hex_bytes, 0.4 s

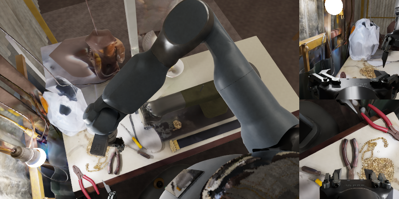R -150 873 152, -3 99 -14, -99 -1 15, 55. L -218 827 5, -55 30 78, 82 0 58, 103. Camera 939, 0 92 40, 100 0 0

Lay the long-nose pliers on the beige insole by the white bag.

81B7E38C980E7F57EA761800800800800800800000
